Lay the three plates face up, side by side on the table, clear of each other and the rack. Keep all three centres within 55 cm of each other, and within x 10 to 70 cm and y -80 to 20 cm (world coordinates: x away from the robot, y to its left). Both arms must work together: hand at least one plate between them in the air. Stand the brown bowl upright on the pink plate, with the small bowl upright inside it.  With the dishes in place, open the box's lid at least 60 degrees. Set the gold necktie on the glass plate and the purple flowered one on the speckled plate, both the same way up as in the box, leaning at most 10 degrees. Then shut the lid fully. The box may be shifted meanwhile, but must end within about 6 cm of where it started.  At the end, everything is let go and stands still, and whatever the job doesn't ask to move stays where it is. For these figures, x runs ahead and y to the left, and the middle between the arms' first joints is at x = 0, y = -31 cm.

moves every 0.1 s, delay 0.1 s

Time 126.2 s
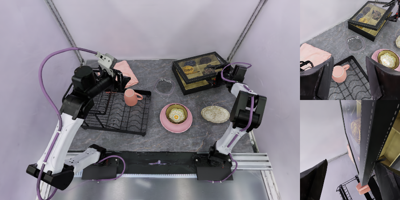C561 R587704416462546581510588454086 L470648361561516578579498439056

R496423525523501495500
R496423525523501495500
R497424524522501495500
R498431521521501494500
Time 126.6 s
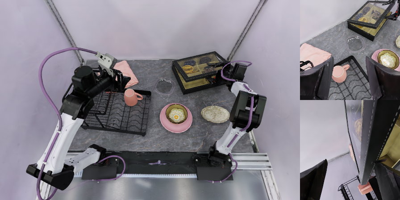C561 R587700418462544581510589456086 L470648361561516578579498439056

R497427523521502495500
R498430522520502495500
R495423528521502496500
R496430524520502496500
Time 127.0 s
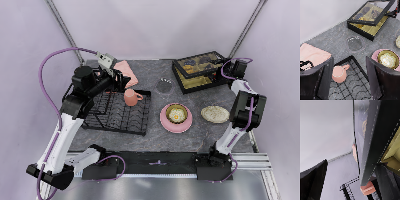C561 R586695420462541583510591460085 L470648361561516578579498439056

R494428528519502497500
R491429534518502497500
R493436530517502497500
R491436534517503498500
